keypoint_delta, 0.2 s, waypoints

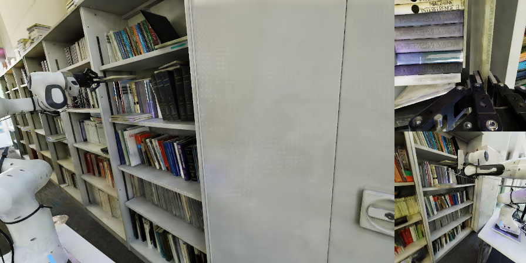R -538 -87 1159, 60 0 80, -3 -100 2, 12. Camera 621, -2 22 97, 100 9 0

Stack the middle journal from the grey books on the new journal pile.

R509480441501488499503512497
